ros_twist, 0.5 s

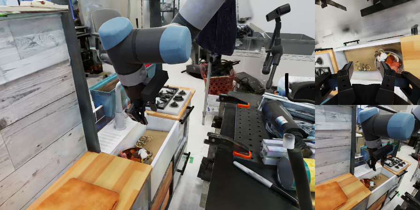R 561 58 270, -7 -41 -91, 15 90 -41, 50. Camera 312 572 587, 35 -82 -45, -92 -39 0

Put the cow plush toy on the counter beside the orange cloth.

twist: {linear: {x: 0.074, y: -0.012, z: -0.148}, angular: {x: -0.04, y: -0.08, z: -0.42}}
gripper: {position: 0.050}
